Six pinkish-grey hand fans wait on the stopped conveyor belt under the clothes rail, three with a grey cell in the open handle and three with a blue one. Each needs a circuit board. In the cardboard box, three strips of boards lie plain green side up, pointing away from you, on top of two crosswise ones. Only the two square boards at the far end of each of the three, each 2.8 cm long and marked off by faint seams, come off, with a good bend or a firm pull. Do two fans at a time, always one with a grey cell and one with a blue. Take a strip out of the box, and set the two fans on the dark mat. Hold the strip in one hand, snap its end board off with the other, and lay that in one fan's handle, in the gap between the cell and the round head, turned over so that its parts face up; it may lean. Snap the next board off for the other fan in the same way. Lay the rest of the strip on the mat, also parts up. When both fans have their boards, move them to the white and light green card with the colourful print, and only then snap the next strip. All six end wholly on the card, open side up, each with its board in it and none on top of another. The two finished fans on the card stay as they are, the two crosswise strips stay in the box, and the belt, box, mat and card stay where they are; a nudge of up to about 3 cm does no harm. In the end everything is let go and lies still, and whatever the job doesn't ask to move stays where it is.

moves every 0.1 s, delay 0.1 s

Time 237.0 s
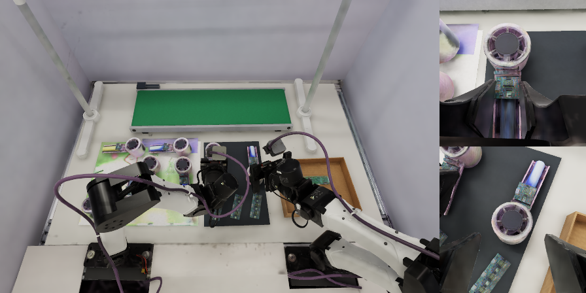C559 R536690343462555575591507541079 L498701356499528596600500501027

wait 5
L500499500500499500514
L500499500500499500505
hold
hold
hold
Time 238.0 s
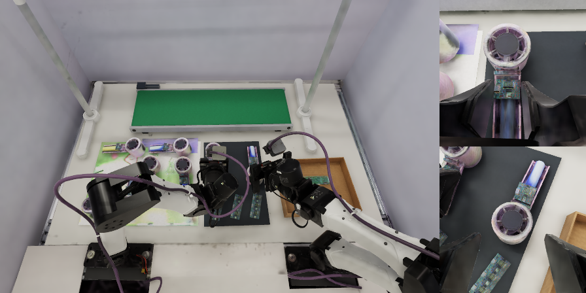C559 R536690343462555575591507541079 L498701356499528596600500501033

hold
hold
L501498501501500499522
L501497501501500499522
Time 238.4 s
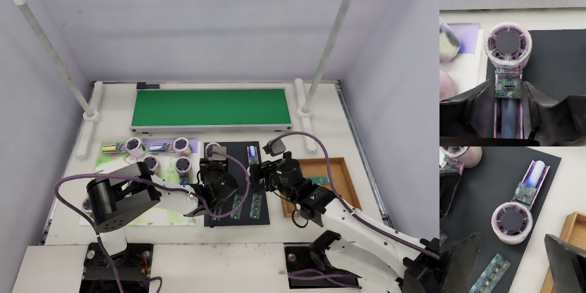C559 R536690343462555575591507541079 L497701356498528596600501501037

L501497501501500499517
L501497501
L501497501
L501497501
L501497501
L501495501
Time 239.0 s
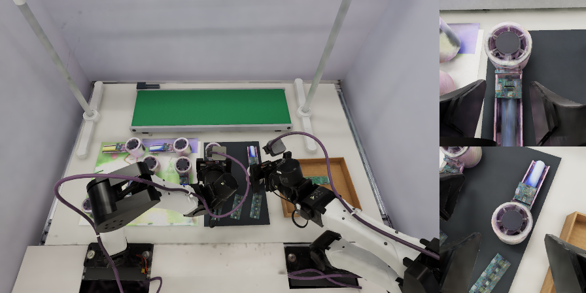C559 R536690343462555575591507541079 L497701356498528596600501501054

L501493500
L501486499
L501479497
L500474499496502501500
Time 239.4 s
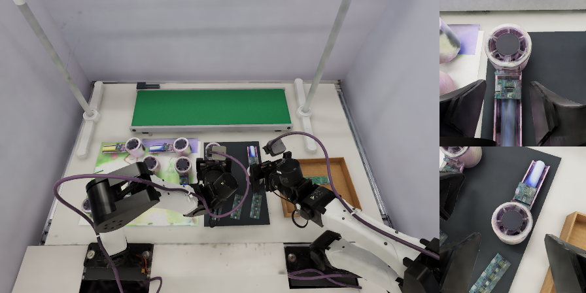C559 R536690343462555575591507541079 L497700356498528596600500502054

L500473500493505502500
L499482504486509505525
L497494507480513508525
L497505509475517510519
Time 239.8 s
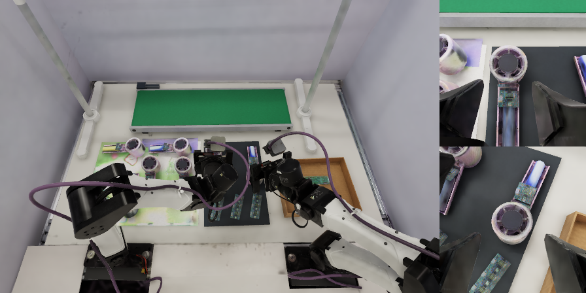C559 R536690343462555575591507541079 L497689358500530595600498501069

L498511507472521512500
L501513503471522511500
L503512499472522510500
L504510495476520508500
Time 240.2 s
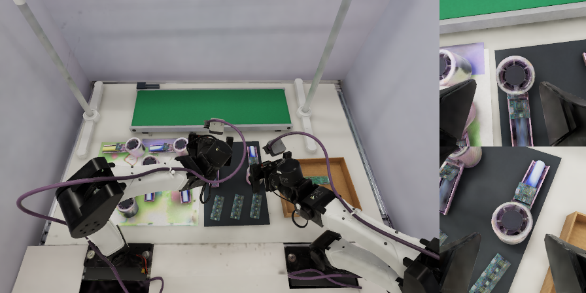C559 R536690343462555575591507541079 L495688365507549587599505490078

L504512493478519508500
L502515493479517508500
L502514495479516507500
L502515494483513506500
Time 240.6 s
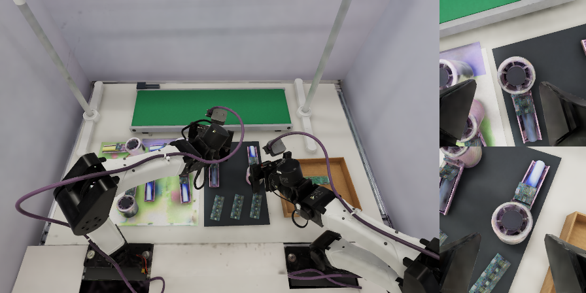C559 R536690343462555575591507541079 L495687367515563576597507476078

L502516492484512505500
L503516491486511505500
L504513492488509503500
L504511493491507502500
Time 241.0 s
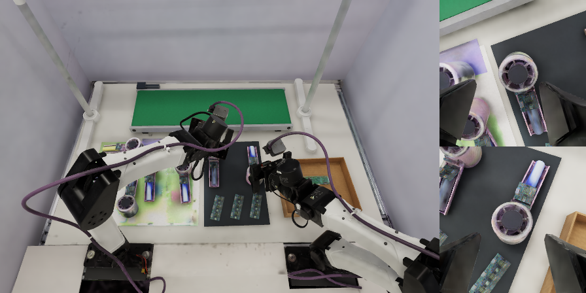C559 R536690343462555575591507541079 L495688368517571569595508469078

L503511492492506502500
L504510493494505501500
L504509494495504501500
L504507495496503500500
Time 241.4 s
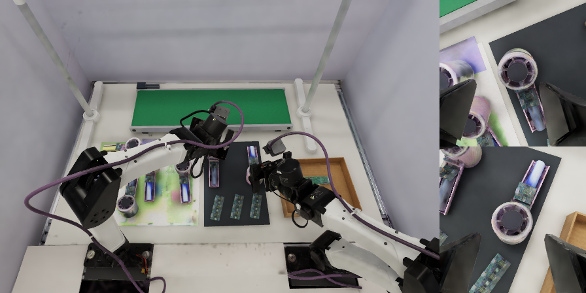C559 R536690343462555575591507541079 L495690367518573566594508466078

L502505497497502500500
L502501499
hold
hold
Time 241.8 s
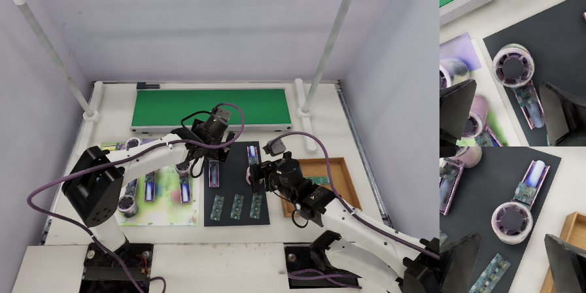C559 R536690343462555575591507541079 L496691365519575563593507464078

hold
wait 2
R495506505 L501508504
R491513509 L503517507500499501500
R489520513 L505525511
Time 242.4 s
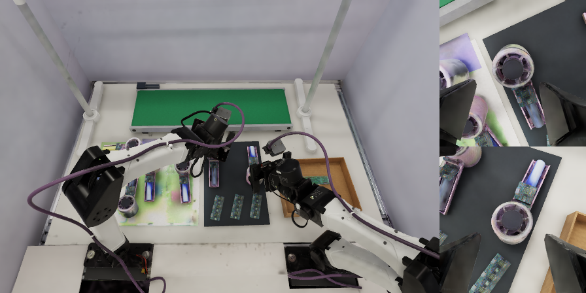C559 R535691343462555574591507541079 L496692366519576563593507464078

R490519515 L506526513
R491512516504501503500 L506521514503499498500
R490505517506501505500 L506515513503499497500
R491501516506501505500 L505512511503499497500
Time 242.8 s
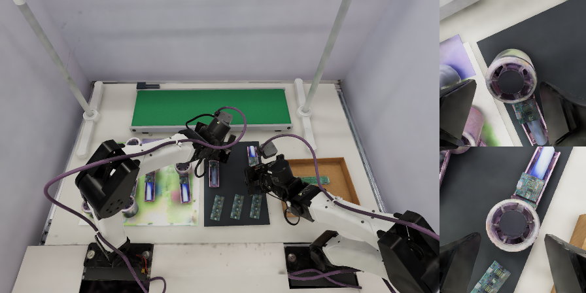C559 R533701345463559572591506541079 L497700369517577562593508465078

R494498513505501504500 L504511506
R495497511505501504500 L503511504
R496497511504501503500 L502510504
R496501510504501503500 L502510504
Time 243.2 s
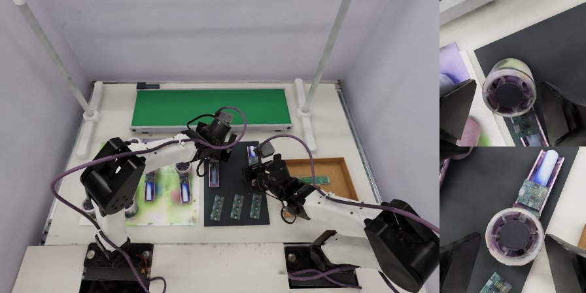C559 R532702347462557573591506542079 L498702371517576563594507466078

R497503509503501502500 L502512504
R497503509503501502500 L502512504
R498499508503501502500 L502510502
R498496507503501502500 L501506501
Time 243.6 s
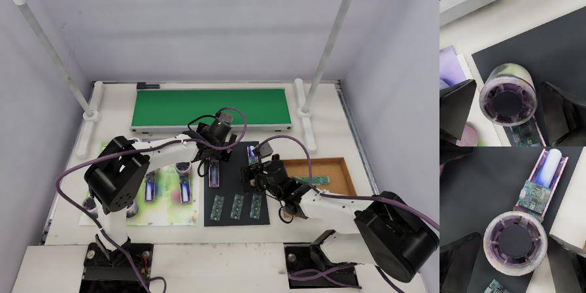C559 R531705348462557573591507542079 L498705372517576563594507466078

R499494506503501502500 L501503500
R500495505503501502500 L501502500
R500495505502501502500 L500503499
R500496505 L500503499
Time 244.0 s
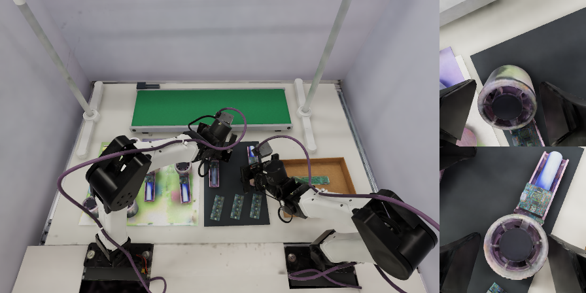C559 R530705349462556574591507542079 L499705373517576563594507466078

R500496504 L500503499
R501497503 L499504498
R500498502 L498504497
L498503497
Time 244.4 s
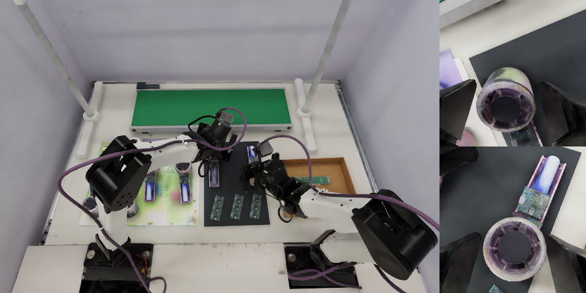C559 R531704350462555574591507541079 L499705373518575564594506466078

L499502498
hold
hold
hold
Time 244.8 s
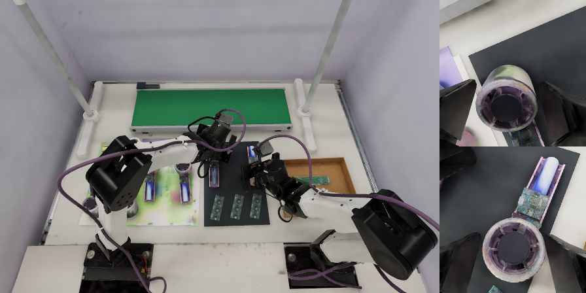C559 R531704350462555575591507541079 L498706372518575563594507466078

R500500500500500500473 L500499500500500500473
R500499500500500500473 L500499500500500500473
R500500500500500500480 L500499500500500500480
R500500500500500500494 L500499500500500500494
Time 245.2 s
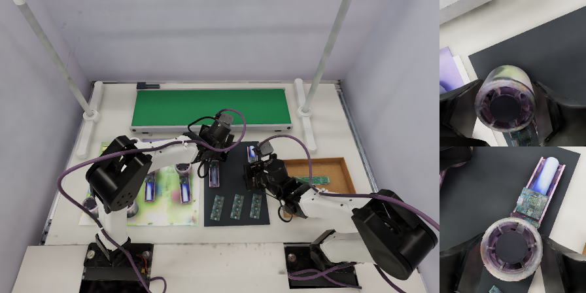C559 R531704350462555574591507541059 L499706372518575563594507466059

R500500500500500500494 L500499500500500500494
R500500500500500500494 L500499500500500500494
R500492500500500500460 L500492500500500500460
R500485499 L500485499
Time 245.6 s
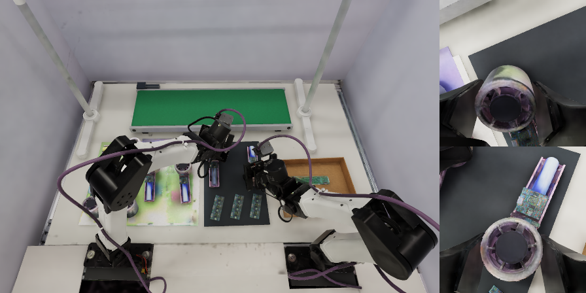C559 R531704350462555574591507541059 L499706372518575563594507466059

R492469495 L496466498
R482453492 L493447498
R466438490 L485427497
R455434486 L481411501503499498490
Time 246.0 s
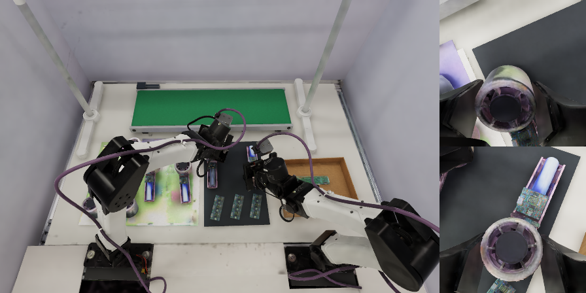C559 R528697348460556573590507543059 L497703371516578561593508465059

R471456489500504500490 L483429501503499498490
R481471489499506498490 L474453497
R487481491498508497490 L466477492
R479476490499507497490 L457487489
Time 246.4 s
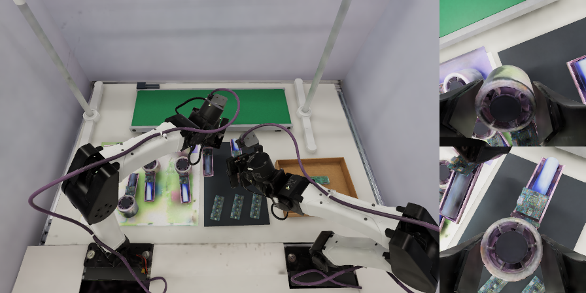C559 R515683343458555572589507546059 L491683372518574564594506467059

R478475494500505500490 L465489491499500501490
R476480494501506501490 L466488491
R475488493501507500490 L467490492
R467492490501507499490 L459494490
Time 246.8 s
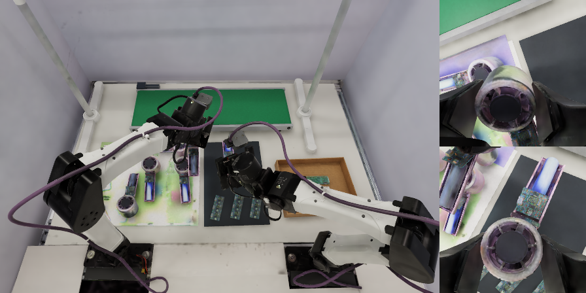C559 R507679340457555572588507547059 L480682370516576563594507468059

R469490491502505501490 L465492495
R470488493503507502490 L467489496502501498490
R470487494503508502490 L468490496502502498490
R462487492503507502490 L461493493
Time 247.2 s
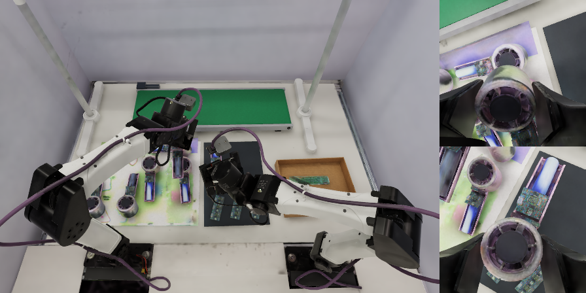C559 R496680335459557571588505547059 L466681368515577562595507469059

R467488492503506502490 L467492495
R469490492503506502490 L468491495503502498490
R470490492503507502490 L469492495502503498490
R463489490503507502490 L462495493501503499490
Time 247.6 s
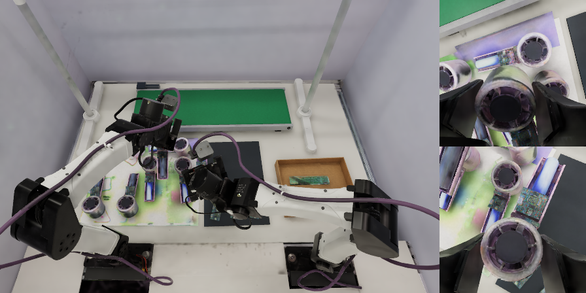C559 R485680332458557571588506548059 L455681367514576563595507471059

R469489492503506502490 L469494495502502499490
R470490492503506501490 L469495493501503499490
R470490492503506501490 L469496491501504499490
R463489490503506501490 L462497491500504499490
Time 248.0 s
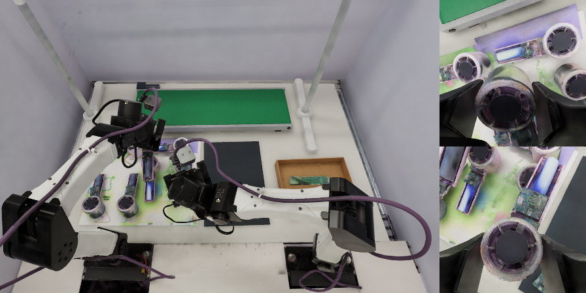C559 R473680328458557570588506548059 L443680367513575564596507472059

R470491490503506501490 L469497491500503499490
R476498491503506500490 L471497491500505499490
R481503493503506500490 L472498490500506499490
R477505494504506500490 L464499489499505499490
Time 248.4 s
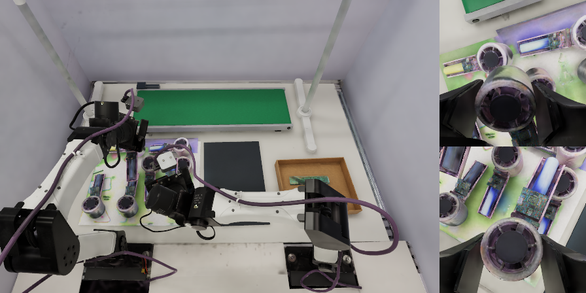C559 R461681323457557570588507548059 L429679365512575565596507473059

R480503495504506501490 L471498491499504499490
R486513497504505501490 L478504492500505498490
R493521499504506501490 L483509493500506498490
R494529502504506502490 L479513494501506498490
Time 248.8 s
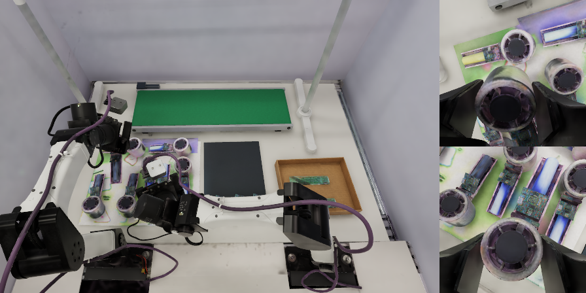C559 R456686321458558570588506548059 L419680363511576564596507474059

R496526502504506502490 L483511496501504498490
R499528501504505501490 L491520500502505498490
R499523501504504502490 L498529504502505498490
R498518501505504503490 L500536504502505498490
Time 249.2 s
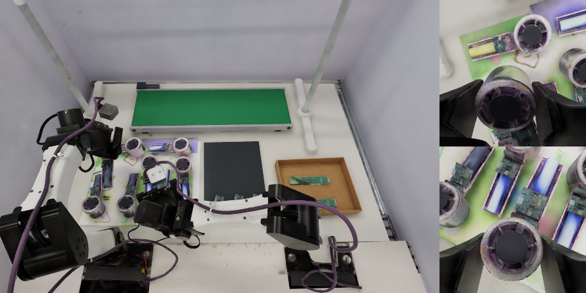C559 R454696321459558570588506547059 L412686360513577563596506473059

R498517501504505502490 L498533505502503498490
R499512501504505502490 L498523508504503499490
R501507502504505501490 L498515510506503499490
R502502502504504502490 L499512510505503499490
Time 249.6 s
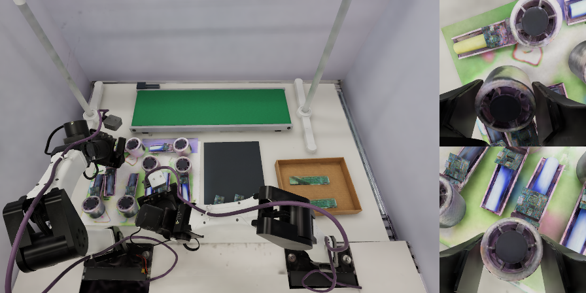C559 R453701320459558570588506547059 L411697359514578561596505472059

R503500503505504501490 L500510508504502499490
R504502502504504501490 L501509507504502499490
R504501502504504500490 L502508506503502499490
R505502503504504500490 L502507505503502498490
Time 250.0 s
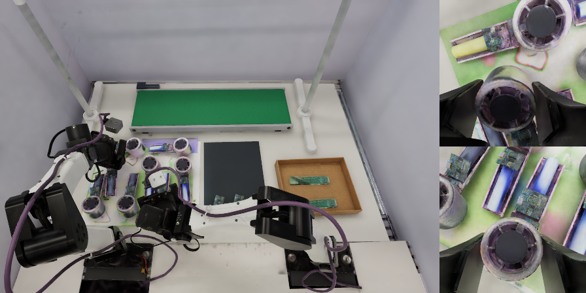C559 R453702320458557571588508547059 L410700360513577563596506472059

R505502502504504499490 L502507505502502498490
R505502502504504499490 L502508504502502498490
R505501502504504499490 L503506503502502498490
R505501502504504499490 L503504503502502498490
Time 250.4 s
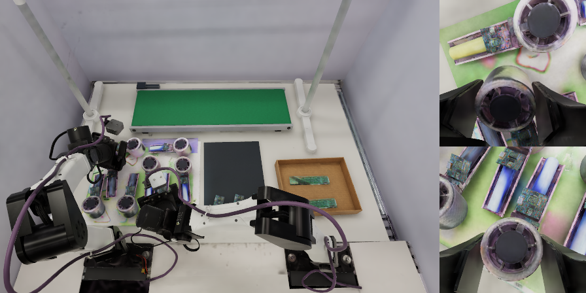C559 R453702321458556571588508547059 L410703361513576563596507472059

R505501502504504499490 L503501503502501498490
R504501502503503499490 L503500504502501498490
R503501502502503500490 L503500503
R502500502 L503500502
